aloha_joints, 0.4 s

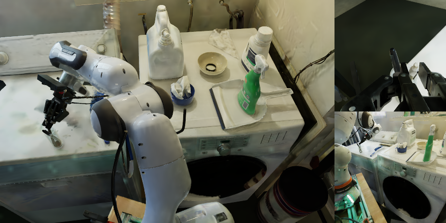R joints 38 50 18 -70 39 91 67, 256 628 168, -84 22 -49, 35 92 -19, 23. Camera -123 -5 979, 57 19 -80, 31 -95 -1
[0.665, 0.878, 0.308, -1.221, 0.683, 1.584, 1.177, 0.27]

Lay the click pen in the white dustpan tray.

[0.665, 0.880, 0.311, -1.220, 0.679, 1.590, 1.170, 0.00]
